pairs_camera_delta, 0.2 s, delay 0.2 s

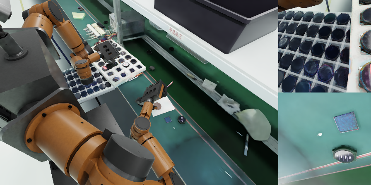R 129 68 895, 50 67 55, -65 71 -27, 76, tips -95 -68 154, -122 -148 155, -97 -166 152, -38 -91 42, -19 -109 34. L -241 -247 1095, -41 41 81, 5 -88 47, 72, tips -95 69 153, -116 141 153, -94 163 151, -37 90 42, -19 109 35. Camera 823, 0 -60 -80

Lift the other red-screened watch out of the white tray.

R: position x=+0 y=+0 z=+0 rotation rx=+0.0 ry=+0.0 rz=+0.1 grip=-1 thumb thumb_x=+0 thumb_y=-1 thumb_z=+0 index index_x=+0 index_y=-1 index_z=+0 middle middle_x=-1 middle_y=-1 middle_z=+0 ring ring_x=+0 ring_y=+0 ring_z=+0 little little_x=+0 little_y=+0 little_z=+0 | L: position x=-50 y=+22 z=-2 rotation rx=+0.0 ry=-5.0 rz=-6.0 grip=-1 thumb thumb_x=+0 thumb_y=+0 thumb_z=+0 index index_x=+0 index_y=+0 index_z=+0 middle middle_x=-1 middle_y=+1 middle_z=+0 ring ring_x=+0 ring_y=+0 ring_z=+0 little little_x=+0 little_y=+0 little_z=+0
